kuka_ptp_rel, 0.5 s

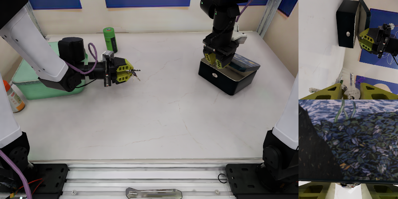R joints 15 106 84 -65 9 68, 352 -240 102, 8 -13 -99, -80 -59 1, 23. L joints -16 111 35 59 60 -82, 326 56 100, 22 -96 -17, 17 -13 98, 16. Camera -150 -21 477, 67 2 -74, 1 -100 -3

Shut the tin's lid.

R: PTP_REL {A1 2.26, A2 -0.09, A3 -5.77, A4 6.18, A5 2.83, A6 2.22}
R: GRIP(0.0)
L: GRIP(0.0)
